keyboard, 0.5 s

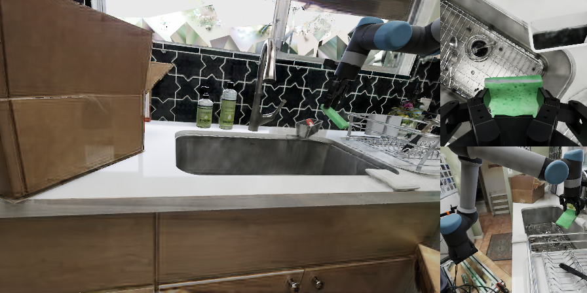R 443 77 842, -16 98 9, 72 5 69, 62. Camera 241, 3 33 95, 99 -10 0

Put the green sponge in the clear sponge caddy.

> d7 r9 w31 i4 q6 j1 x40
